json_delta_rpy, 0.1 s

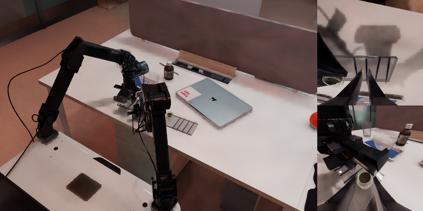R 385 74 29, 63 73 -28, 76 -65 0, 35. L 378 133 23, 1 -1 -100, -12 99 -2, 13. Camera -508 -617 940, 65 43 -63, 56 -83 0

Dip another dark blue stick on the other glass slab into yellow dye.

{"right": {"grip": 0.31}, "left": {"position": {"x": -0.8, "y": 5.8, "z": 8.9}, "rotation": {"roll": 0.4, "pitch": 0.3, "yaw": -0.2}, "grip": 0.16}}
